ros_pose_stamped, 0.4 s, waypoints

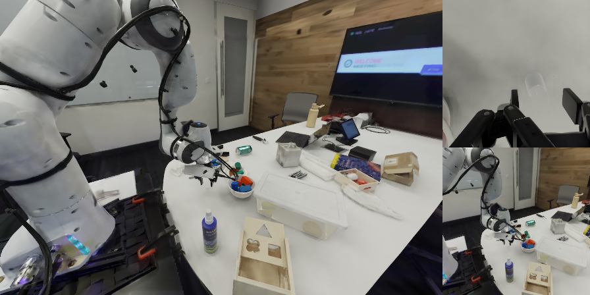R 451 168 56, 10 9 -99, -70 71 0, 52. Camera 186 -431 590, 46 77 -44, 86 -51 -1
pose: {position: {x: 0.4515, y: 0.1683, z: 0.0562}, orientation: {x: -0.379, y: 0.923, z: 0.025, w: 0.063}}
gripper: {position: 0.0519}

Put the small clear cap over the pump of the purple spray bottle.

pose: {position: {x: 0.4553, y: 0.1717, z: 0.0236}, orientation: {x: -0.377, y: 0.924, z: 0.025, w: 0.064}}
gripper: {position: 0.0480}
